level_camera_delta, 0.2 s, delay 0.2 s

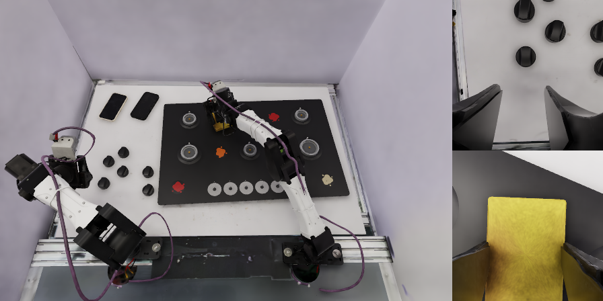R -7 942 714, -30 67 68, 91 -3 42, 70. L -447 820 371, 3 71 71, 100 -2 -2, 46. Camera 992, 2 87 50, 100 -2 0

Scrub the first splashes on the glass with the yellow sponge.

R498526446488494498460 L500500500500500500501
